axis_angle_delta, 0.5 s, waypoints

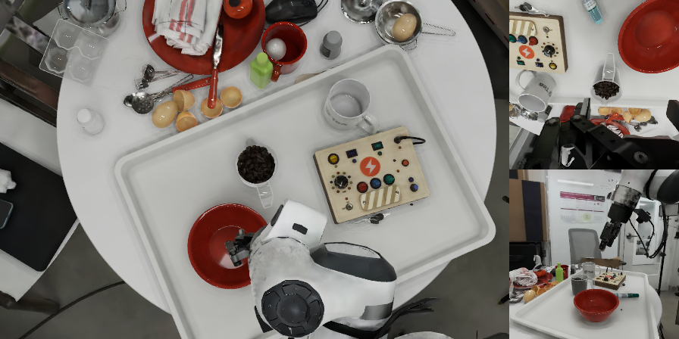R 502 33 238, 38 -7 -92, 0 100 -8, 83. Camera 406 96 1305, 17 -7 -98, -34 -94 0

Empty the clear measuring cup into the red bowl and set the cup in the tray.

position: 4.8 -2.6 -11.5; rotation: 0.46 -0.60 -0.65 8.7
